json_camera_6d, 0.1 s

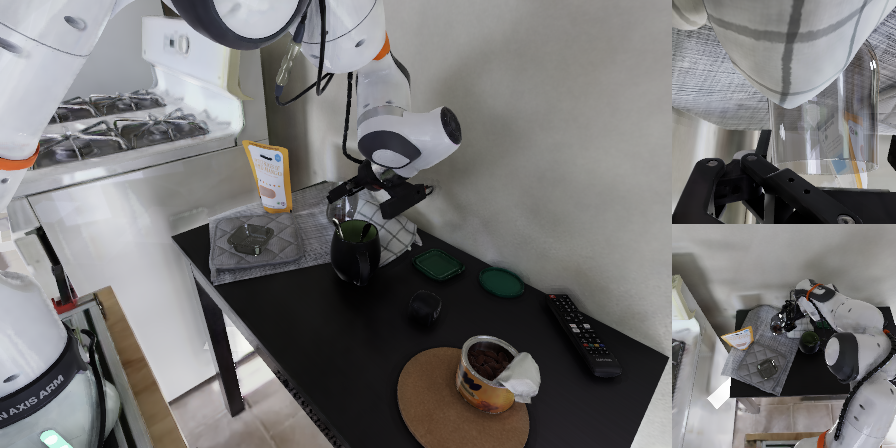R 15 -73 887, -53 28 80, -71 36 -60, 88. Camera 507, 0 -84 -54
{"arm": {"position": [0.015, -0.073, 0.887], "rotation": [0.457, 0.889, -0.003, -0.712, 0.364, -0.601], "gripper": 0.088}}

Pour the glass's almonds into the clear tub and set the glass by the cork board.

{"arm": {"position": [0.018, -0.073, 0.896], "rotation": [0.454, 0.891, 0.010, -0.716, 0.372, -0.591], "gripper": 0.089}}
